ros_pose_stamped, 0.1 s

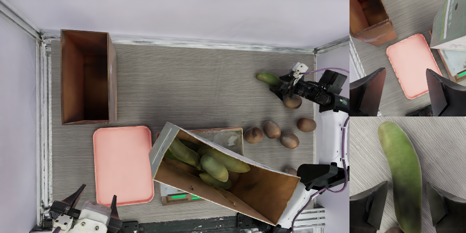R 585 -379 28, 47 52 -71, 76 -65 3, 61. L 283 290 381, 71 -29 -64, -38 -93 0, 65. Camera 455 204 852, -1 -17 -99, 0 -99 17
right_pose: {position: {x: 0.5849, y: -0.3791, z: 0.0277}, orientation: {x: -0.838, y: -0.391, z: -0.351, w: 0.147}}
right_gripper: {position: 0.0614}
left_pose: {position: {x: 0.2834, y: 0.2900, z: 0.3806}, orientation: {x: 0.888, y: -0.173, z: 0.419, w: 0.083}}
left_gripper: {position: 0.0651}

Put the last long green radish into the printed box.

right_pose: {position: {x: 0.5897, y: -0.3758, z: 0.0229}, orientation: {x: -0.838, y: -0.394, z: -0.351, w: 0.139}}
right_gripper: {position: 0.0619}
left_pose: {position: {x: 0.2836, y: 0.2900, z: 0.3805}, orientation: {x: 0.888, y: -0.173, z: 0.418, w: 0.084}}
left_gripper: {position: 0.0650}
